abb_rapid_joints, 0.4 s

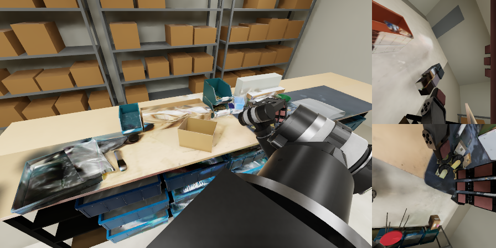R joints 103 -49 -69 -116 -45 99 26, 287 -895 113, 56 -56 -61, -78 -61 -15, 68, tips -29 90 162, -17 160 185, -22 184 162, -20 203 134. L joints 82 72 141 110 100 -85 124, 405 480 60, 94 -1 -34, -12 -94 -32, 122, tips -34 -91 164, 70 -223 214, 65 -250 189, 62 -267 155. Torso joints 0. Base. Head -44 38. Camera 89 -40 655, 56 -55 -61, -70 -72 1
T_ROB_R: MoveAbsJ [103.3,-48.8,-68.7,-116.2,-45.3,99.0,25.5], vmax, fine, tool0;
T_ROB_R: g_MoveTo 67.5;
T_ROB_R: Set_thumb [-28.7,90.1,162.0];
T_ROB_R: Set_index [-16.7,159.6,184.8];
T_ROB_R: Set_middle [-21.8,183.6,161.5];
T_ROB_R: Set_ring [-20.2,202.9,133.7];
T_ROB_L: MoveAbsJ [81.8,71.7,140.9,109.8,99.8,-85.2,123.6], vmax, fine, tool0;
T_ROB_L: g_MoveTo 122.0;
T_ROB_L: Set_thumb [-34.2,-90.9,164.1];
T_ROB_L: Set_index [70.2,-223.1,214.1];
T_ROB_L: Set_middle [64.8,-250.0,188.6];
T_ROB_L: Set_ring [61.7,-267.1,155.1];
Set_torso [0.0];
Set_base [0.0,0.0,0.0];
Set_head [-43.8,38.0];

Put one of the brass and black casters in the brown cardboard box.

T_ROB_R: MoveAbsJ [101.7,-47.3,-70.6,-112.0,-42.9,96.1,22.3], vmax, fine, tool0;
T_ROB_R: g_MoveTo 66.8;
T_ROB_R: Set_thumb [-28.8,90.0,162.1];
T_ROB_R: Set_index [-16.8,159.5,184.7];
T_ROB_R: Set_middle [-20.9,184.4,162.2];
T_ROB_L: Set_thumb [-34.3,-90.9,164.1];
Set_base [-0.1,-0.2,0.0];
